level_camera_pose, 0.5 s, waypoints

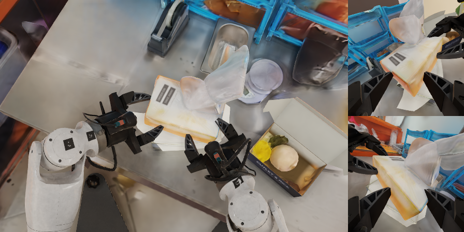R 71 898 281, -36 36 86, 85 -24 46, 65. L -47 889 321, 74 46 49, 41 28 -87, 74. Camera 1028, 0 94 33, 100 0 0
R518725320464536586585476546065 L488722330574546549541528413074

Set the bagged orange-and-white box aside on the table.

R515721320462534586585476547064 L488720330575545549540528413073
